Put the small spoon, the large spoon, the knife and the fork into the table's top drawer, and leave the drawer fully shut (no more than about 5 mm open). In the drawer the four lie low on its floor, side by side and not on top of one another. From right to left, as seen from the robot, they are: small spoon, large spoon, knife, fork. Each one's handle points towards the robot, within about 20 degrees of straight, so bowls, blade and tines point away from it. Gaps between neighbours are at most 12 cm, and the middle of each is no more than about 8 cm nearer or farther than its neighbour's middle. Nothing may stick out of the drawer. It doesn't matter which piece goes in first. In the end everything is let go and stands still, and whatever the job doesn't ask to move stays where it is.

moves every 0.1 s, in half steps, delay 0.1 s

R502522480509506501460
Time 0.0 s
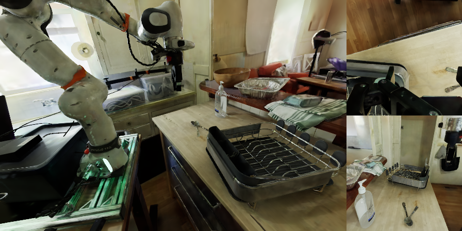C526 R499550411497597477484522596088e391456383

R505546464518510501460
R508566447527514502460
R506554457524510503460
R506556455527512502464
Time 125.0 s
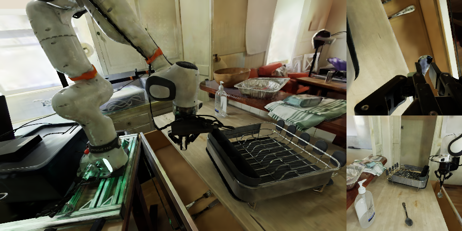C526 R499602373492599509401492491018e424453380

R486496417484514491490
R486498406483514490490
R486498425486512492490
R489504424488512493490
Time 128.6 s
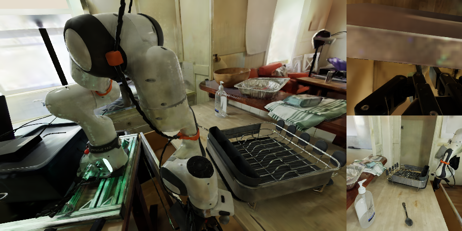C526 R515664327505600505447499585018e473497339

R514542496498518499490
R512532495497516498490
R510520494498512496490
R509516496498508496490
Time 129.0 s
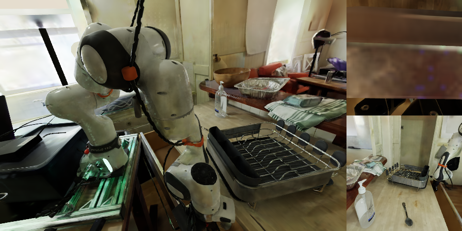C526 R516670327504600505453498588018e477503339

R506516497498506496490
R505516499498506496490
R505520499498506496490
R505518499498504496490
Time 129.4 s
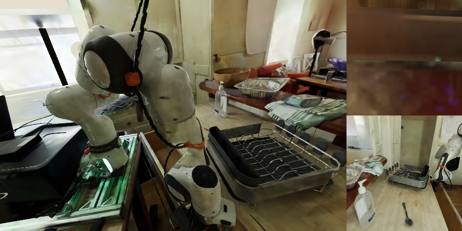C526 R516672326504600505453498588018e478505339

R504514500498504496490
R504510500498504496490
R504506500498504496490
R504504500498504496490
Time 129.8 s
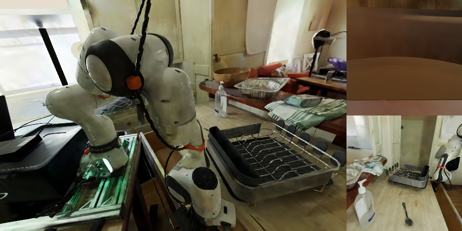C526 R516673326504600505454498589018e478506339

R504504500498504496490
R503504502
R502502504
hold
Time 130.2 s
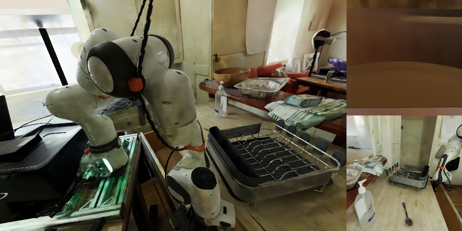C526 R517674326506600503455500589018e478507339

hold
hold
hold
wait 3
R498498499500500500520
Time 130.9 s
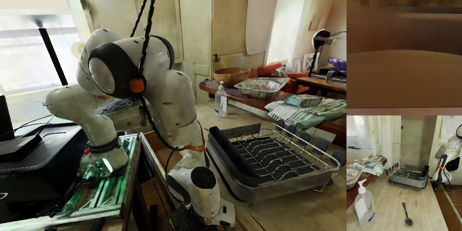C526 R517674327506600503456500590018e479507339

R498498499500500500520
R498498499500498500520
R498498499500498500512
hold
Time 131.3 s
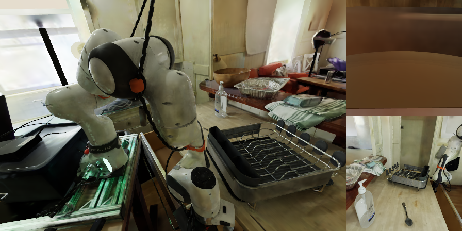C526 R517674327506600503455500589038e479507339

hold
hold
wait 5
R500448500
R500398500
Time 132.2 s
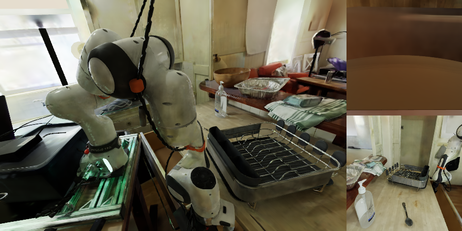C526 R517673326506600503455500589038e478504340

R496352502
R489322507
R481360512503500506500
R452364507503496506500
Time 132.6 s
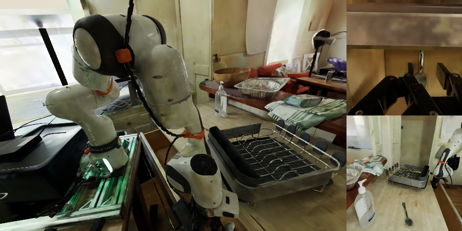C526 R519654324508600502455502589038e472492343

R428370500505490508500
R406364491505488508500
R398352484505486508500
R403340496506480506500
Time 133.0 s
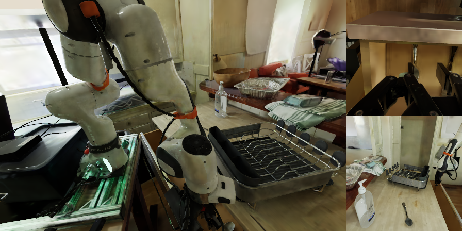C526 R511637322506600503450500587038e460476349

R430378508505482503500
R437374524505478503500
R456376555506468501500
R468368583509460501500
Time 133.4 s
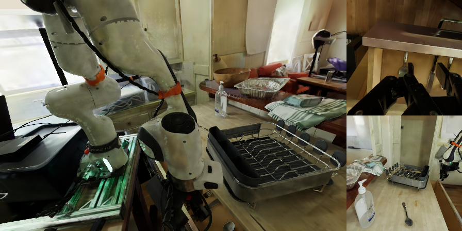C526 R502620322505600506441498580038e444463358

R487372609510452499500
R502380624510448499500
R511402620508452498500
R516424611508458498500
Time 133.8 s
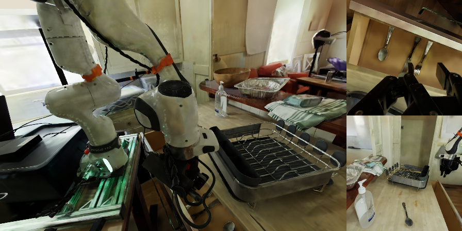C526 R503604337504599512422495563038e433455371

R517440601508462498500
R510460571507472500500
R515464569507474500500
R519466574508472498500
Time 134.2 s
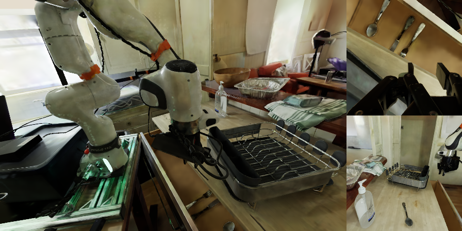C526 R506597349503599515413495548038e426454379

R527462585508468498500
R525464572507476500500
R528460575507474500500
R533458578510472499500
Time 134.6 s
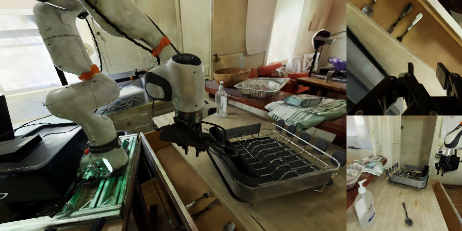C526 R508594360501598517406495535038e424453382

R537456587511468497500
R533462570510476499500
R534462573510476499500
R533462578509472501500
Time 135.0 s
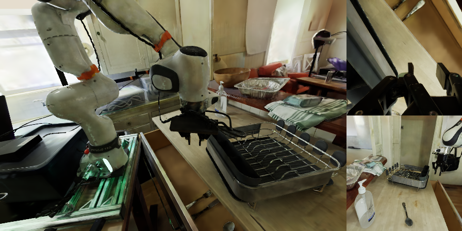C526 R512590370500598520402496521038e423453384

R538458590510468499500
R533464575509476501500
R533468578509474501500
R534470580509472501500
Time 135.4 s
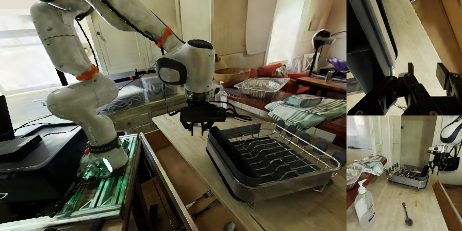C526 R516586380498597523400497507038e423453385

R540472591512468500500
R535478574511476502500
R538484578511474502500
R539488583510472503500
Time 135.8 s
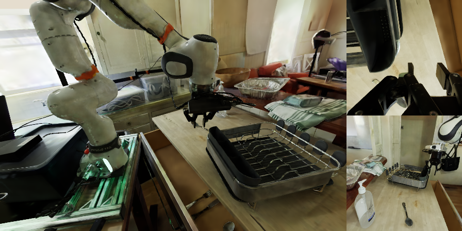C526 R520583391497597524400498492038e425453385

R544490595510468503500
R538492578510474503500
R539500579509474505500
R539508579509472505500
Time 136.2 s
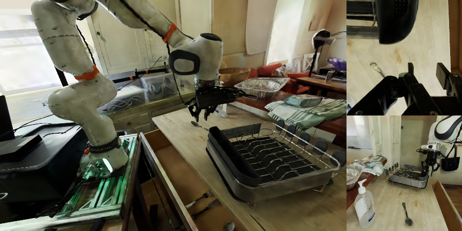C526 R525582403494596527402500478038e429454385

R544514586507468504500
R538514573506472506500
R541524573504472505500
R542534571504472505500
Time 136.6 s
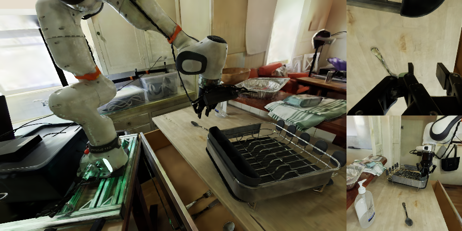C526 R529584414490595528406501465038e437456383

R545542577502470504500
R542538566502476504500
R546550564502478504500
R547560562502480501500
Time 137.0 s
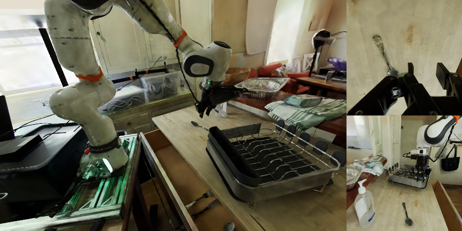C526 R532589423485595528412500453038e447460382

R549570563502478501500
R542562555502482501500
R542566555499482502500
R544570556499480502500
